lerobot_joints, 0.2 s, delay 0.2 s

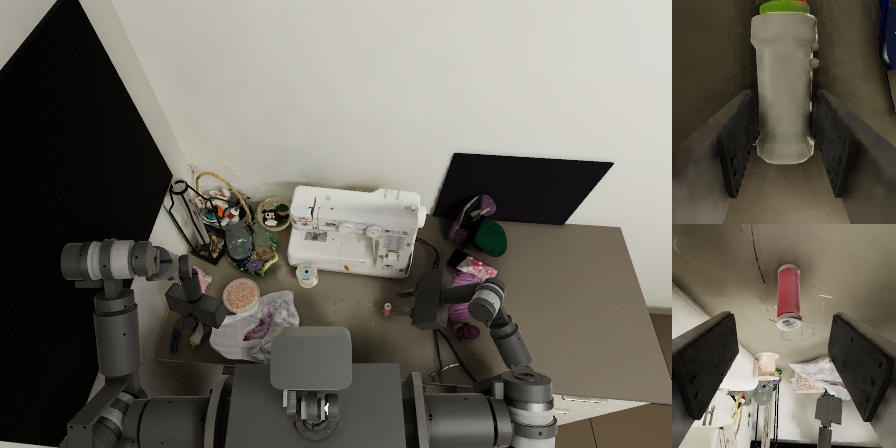R joints 120 -73 66 111 58 -95 -29, 347 -224 88, 17 63 -76, -97 26 0, 51. L joints -43 91 102 -111 -3 -35 32, 304 371 20, -21 11 -97, 36 93 3, 30. Camera -88 -33 1230, 53 0 -85, -1 -100 0
{"right_j1.pos": 120.4, "right_j2.pos": -73.3, "right_j3.pos": 65.9, "right_j4.pos": 110.9, "right_j5.pos": 57.5, "right_j6.pos": -94.6, "right_j7.pos": -28.6, "right_grip.pos": 59, "left_j1.pos": -43.5, "left_j2.pos": 91.3, "left_j3.pos": 102.3, "left_j4.pos": -110.7, "left_j5.pos": -3.2, "left_j6.pos": -34.7, "left_j7.pos": 31.8, "left_grip.pos": 35}

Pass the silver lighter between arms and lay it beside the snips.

{"right_j1.pos": 120.4, "right_j2.pos": -73.5, "right_j3.pos": 66.1, "right_j4.pos": 110.9, "right_j5.pos": 57.4, "right_j6.pos": -94.8, "right_j7.pos": -28.7, "right_grip.pos": 56, "left_j1.pos": -43.5, "left_j2.pos": 91.3, "left_j3.pos": 102.3, "left_j4.pos": -110.5, "left_j5.pos": -3.2, "left_j6.pos": -34.7, "left_j7.pos": 31.8, "left_grip.pos": 0}
